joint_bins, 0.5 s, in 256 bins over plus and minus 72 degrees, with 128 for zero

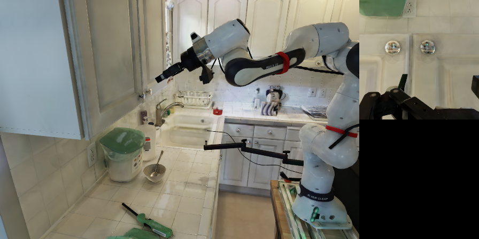R joints 14 -19 -7 -122 -26 159 28, 639 73 593, 85 -3 -53, 4 100 0, 84. Camera 388 901 730, 20 -92 -33, -98 -21 0

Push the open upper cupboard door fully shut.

128 128 128 128 128 128 128 254
